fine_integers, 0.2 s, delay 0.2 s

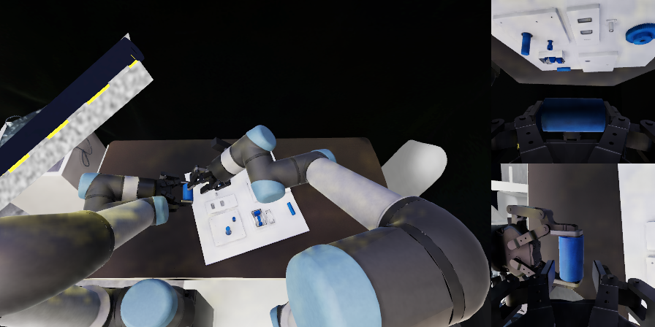R 334 173 199, -11 70 -71, 11 -70 -71, 41. L 329 211 167, 14 -90 -42, 99 15 0, 58. Camera -87 9 934, 57 2 -82, 1 -100 -1
33420,17331,19907,-23509,-1810,824,4094,32935,21129,16683,13810,16130,-8826,5761

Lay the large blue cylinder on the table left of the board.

33560,16328,21098,-23488,-1823,785,4096,32944,21137,16674,13800,16136,-8819,1767
